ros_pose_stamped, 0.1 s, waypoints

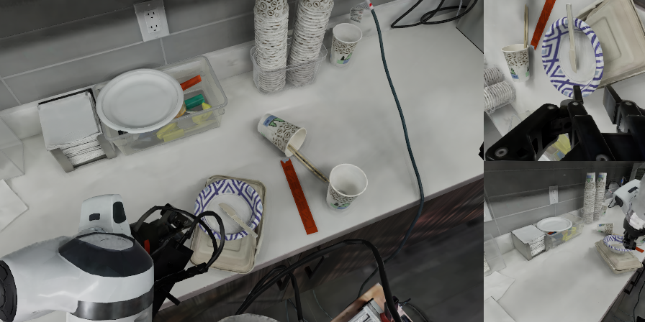R 384 62 216, 15 -66 -74, -15 72 -67, 28. Camera 99 131 907, 42 -31 -85, -58 -81 0
pose: {position: {x: 0.3839, y: 0.0622, z: 0.2155}, orientation: {x: -0.097, y: 0.927, z: -0.358, w: 0.045}}
gripper: {position: 0.0280}

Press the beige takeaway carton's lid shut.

pose: {position: {x: 0.3760, y: 0.0755, z: 0.2431}, orientation: {x: -0.107, y: 0.930, z: -0.351, w: 0.036}}
gripper: {position: 0.0284}
